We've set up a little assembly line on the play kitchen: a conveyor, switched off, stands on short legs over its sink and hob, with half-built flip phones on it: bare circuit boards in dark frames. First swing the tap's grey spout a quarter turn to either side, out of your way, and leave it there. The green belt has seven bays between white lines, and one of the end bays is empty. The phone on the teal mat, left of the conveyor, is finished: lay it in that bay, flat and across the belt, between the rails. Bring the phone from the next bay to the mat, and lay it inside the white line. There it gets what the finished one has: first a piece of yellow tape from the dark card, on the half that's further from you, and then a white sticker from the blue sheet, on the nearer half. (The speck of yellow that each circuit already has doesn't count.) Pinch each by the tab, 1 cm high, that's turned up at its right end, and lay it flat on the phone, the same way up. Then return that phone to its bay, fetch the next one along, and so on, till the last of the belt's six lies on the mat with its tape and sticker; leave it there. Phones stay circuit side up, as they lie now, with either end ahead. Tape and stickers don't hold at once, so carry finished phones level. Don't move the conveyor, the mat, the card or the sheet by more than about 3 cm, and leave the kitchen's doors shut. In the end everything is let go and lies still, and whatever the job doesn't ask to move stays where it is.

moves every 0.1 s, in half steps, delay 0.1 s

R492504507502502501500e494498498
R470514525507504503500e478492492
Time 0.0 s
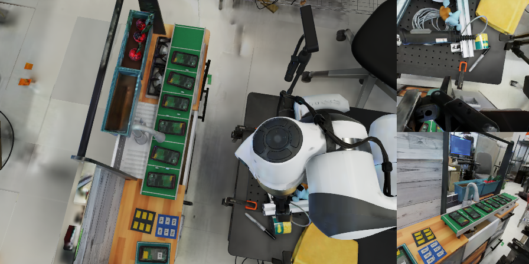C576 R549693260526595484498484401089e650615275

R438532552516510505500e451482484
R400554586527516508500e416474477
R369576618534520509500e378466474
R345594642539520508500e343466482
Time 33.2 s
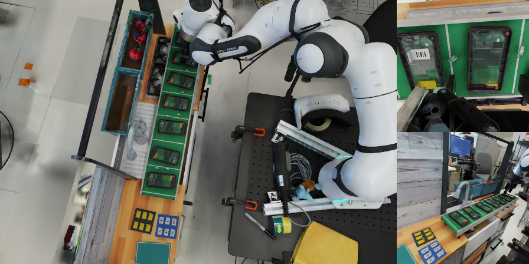C576 R485796408482598503478499402079e581676346

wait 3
R502504501
R503508500
R507520498
R510530498
R514540496
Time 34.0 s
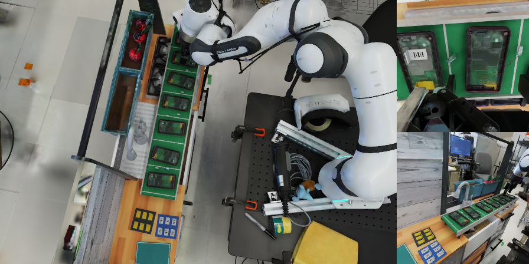C576 R485797407482598503478499402079e581676346

R517544495
R517546495
R517542495
R515532497
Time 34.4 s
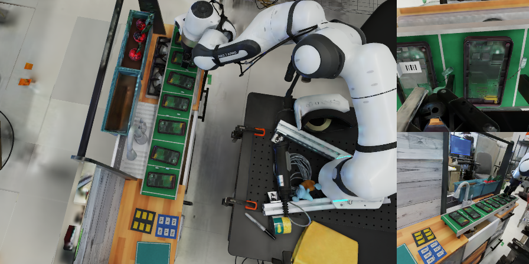C576 R487804406482598503478499402079e581679347

R513524500
R510512500
R507504503
R506500502
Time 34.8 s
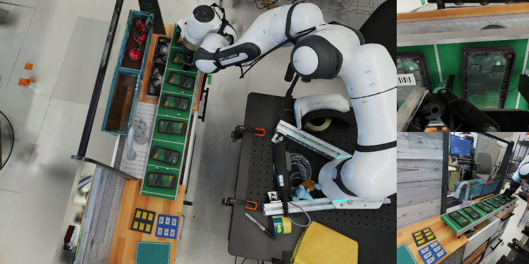C576 R488808405482598502478498402079e581681347

R506500502
R506500502502500497494
R506500502502500497494
R506498502502500497488
R505496504502500497493
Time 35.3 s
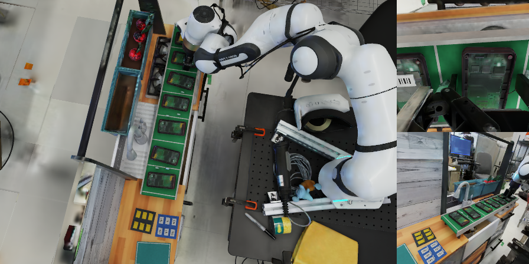C576 R488808405482598503478499402073e581681347

R503494502501500498488
R503492502501500498494
R503492502501500498487
R503492500498500499493
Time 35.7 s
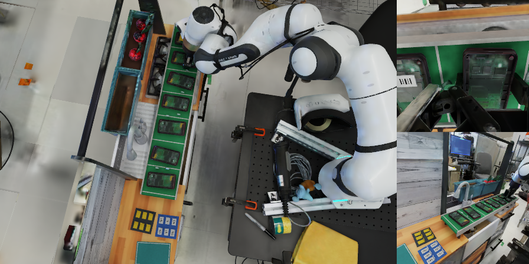C576 R488808405483598504478500402061e581681347

R502496497498500499460
R504498495498500499460
R504494495498500499460
R504488495498500499460
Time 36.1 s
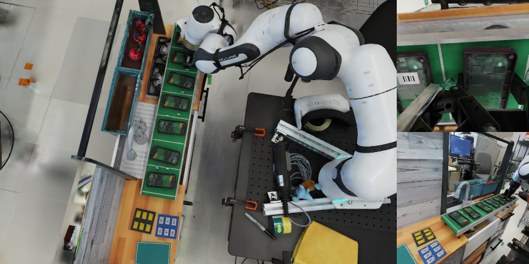C576 R488807406483598504478500402059e580681346

R504474495
R504460495
R503446487
R503436477
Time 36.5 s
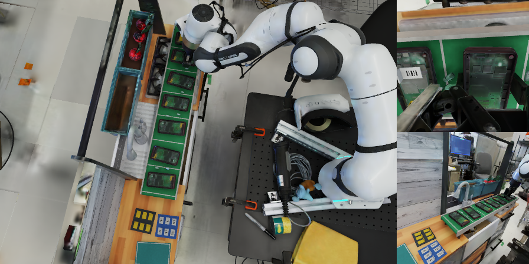C576 R487804406483598505478501402059e581678346

R502438450
R498440426
R494454393494498501490
R488464370494496501490
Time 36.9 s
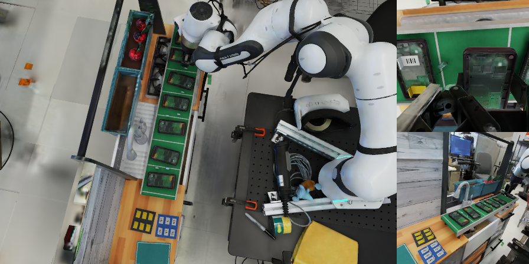C576 R487796401484599505478501403059e581670344

R485474349497494500490
R479482337499494502490
R478486326499494502490
R479488324
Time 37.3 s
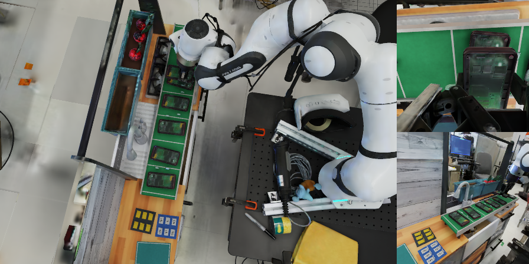C576 R483793379484599503479499402059e579660339

R480488323502494501490
R479488322503494502490
R477488318503494502490
R475490316503494502490
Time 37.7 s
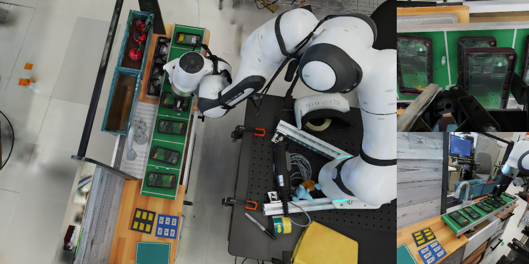C576 R479793351484599502481499402059e573653330

R475490316503494502490
R473490317503494502490
R471490318502494501490
R468490319502492501490
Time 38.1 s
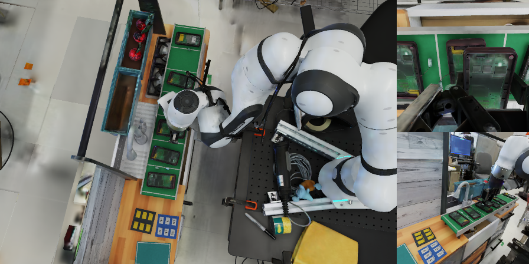C576 R476794321484599502483499401059e565648318

R467492320503492502490
R464494320502492504490
R466496319502494504490
R464496318500494503490
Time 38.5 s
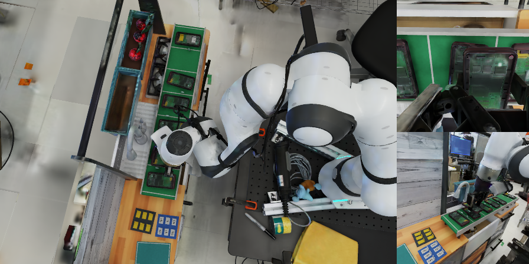C576 R472793292485599502486500401059e558646304

R462496321502492504490
R456498321502492504490
R454506330503494502490
R453518332504494501490
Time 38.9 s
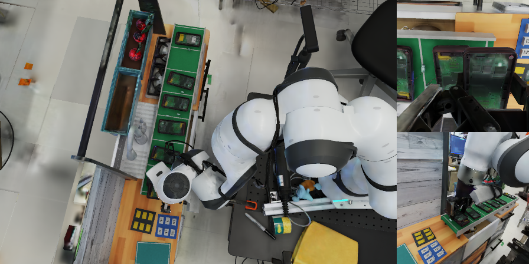C576 R469792263483599501488499401059e553646290

R451534340503494500490
R450550345500494500490
R449564352
R450572358499496502490
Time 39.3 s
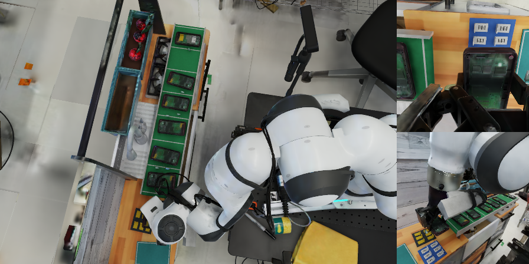C576 R465793238483599502491500400059e549650277

R454578368
R455580377500496500490
R459582398
R459582416
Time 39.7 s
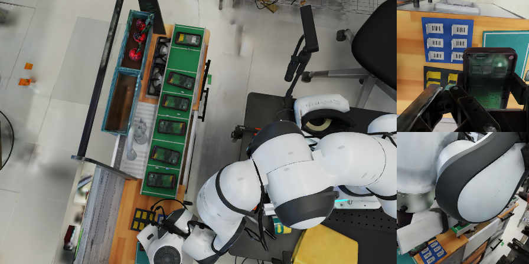C576 R462802219483599501493500400059e544661267

R467580443
R472578462
R476570478
R478562485
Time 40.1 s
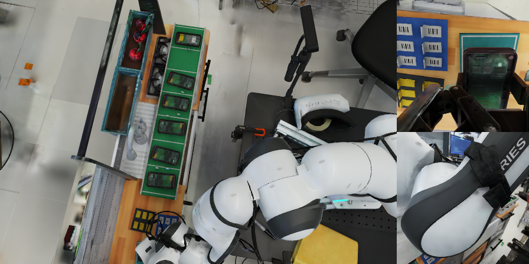C576 R460811212483599502494501400059e542671262

R480552487
R483546486
R484540485
R484536485
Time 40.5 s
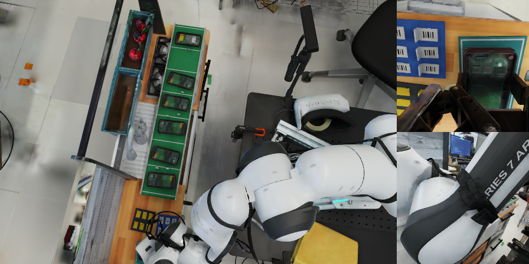C576 R460817212484599502493501400059e541676261

R487530484
R487526484
R487522484
R486520486
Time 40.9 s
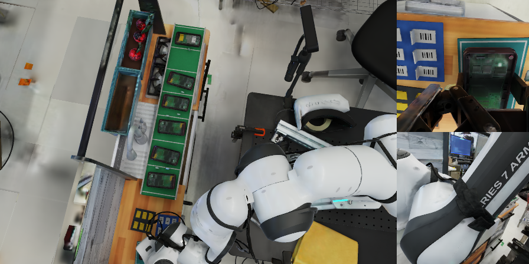C576 R459819212484599502493501400059e540678260

R487518487
R487518487
R490518487
R493514489
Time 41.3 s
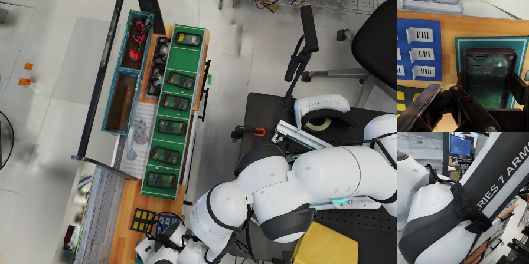C576 R459820211483599502493501400059e540680260

R495508493
hold
R499496502
R500496500
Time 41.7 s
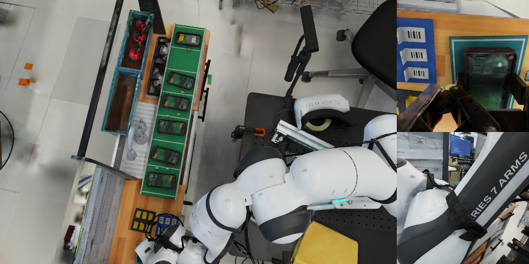C576 R458821210483599502493500400059e540682259

R502496501
R504498501
R504498501
R504498501
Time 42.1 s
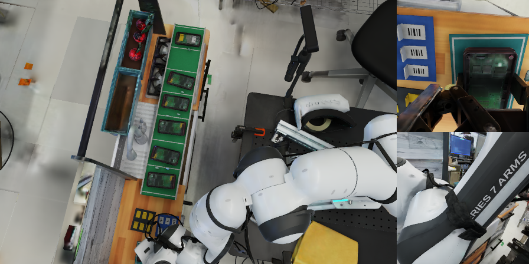C576 R457821210483598501493500400059e540682259

R504498501
R504498501
R504498501
R504498501
R504498501
R504498501
R504498501
R504498501
R503498502
R503498502
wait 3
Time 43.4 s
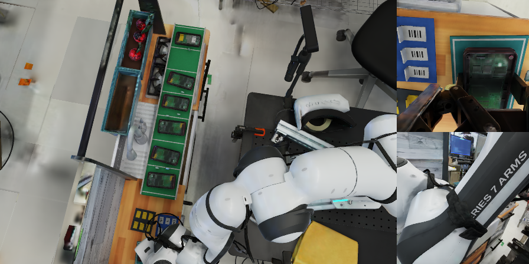C576 R458821210483599501493500400059e540682260

hold
R500496500500500500528
R500496500500500500528
R500496500500500500528
R502498501500500500520
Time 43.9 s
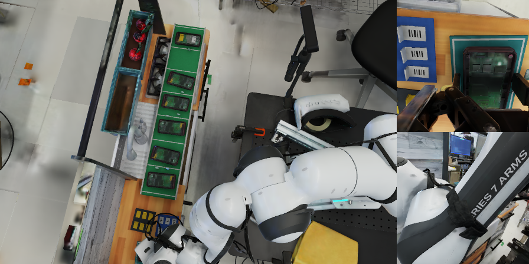C576 R458821210483599501493500400072e540682260

R502494501500500500508
R502492501
R502478501
R500466500
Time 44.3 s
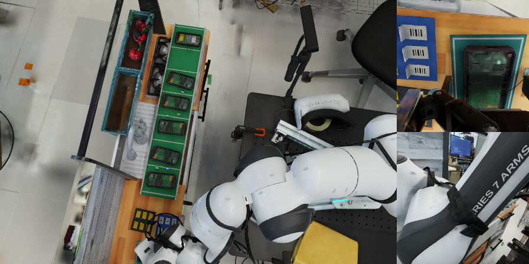C576 R458820210483599501494500400087e540681260

R498454509
R499448517
R497456546501506498480
R494468572501512498480
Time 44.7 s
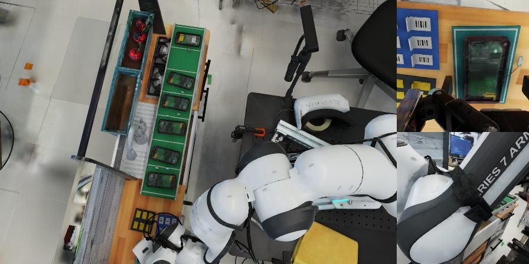C576 R456814210482598500494499400086e541676262

R489486604502516497460
R482498624500520497472
R480508630500522497460
R478514626500520500473
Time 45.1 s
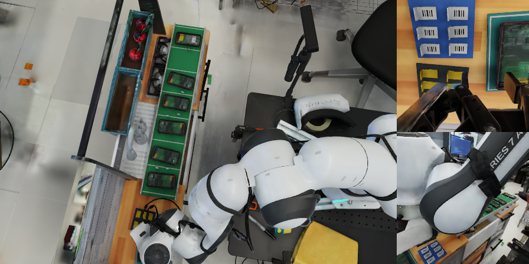C576 R454811225483599502486500401045e541672268

R479518603500516500475
R482522583499512502490
R485524557499508502494
R486528540
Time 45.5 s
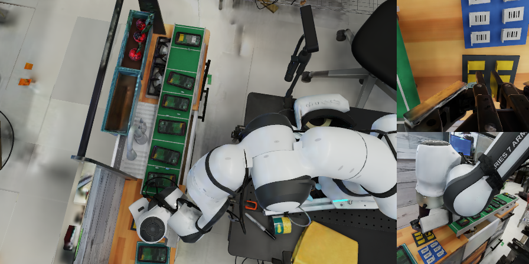C576 R452812243484599504479501402015e540672276

R486528524
R487526513
R486524504
R487522500
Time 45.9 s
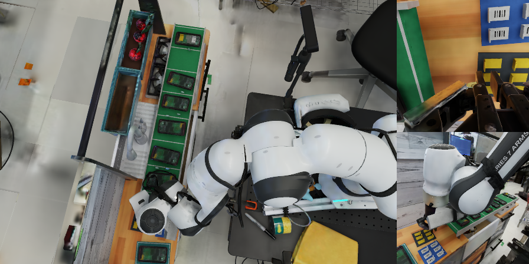C576 R452813248484599505478501402015e540672278

R486520499
R484518497
R484518497
R484518497
R486518499
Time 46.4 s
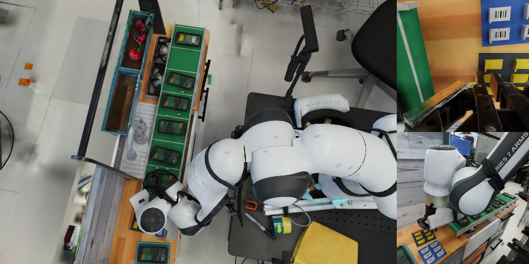C576 R452814248484599504478501403015e540673279

R486514499
R488508496
R491502495
R495498496
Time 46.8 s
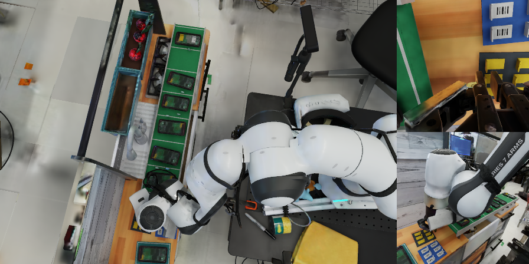C576 R450816248483599503477499403015e540675278

R500496497
hold
R503498502
R503498505
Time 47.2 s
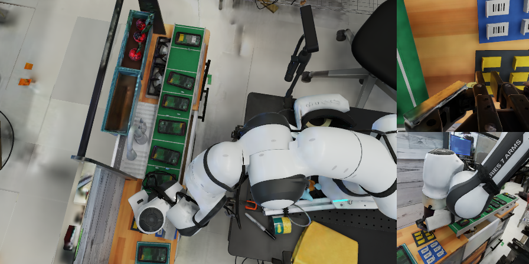C576 R449816247483598504477500403015e540675277

R503498505
R503498502
R504498501
R504496501
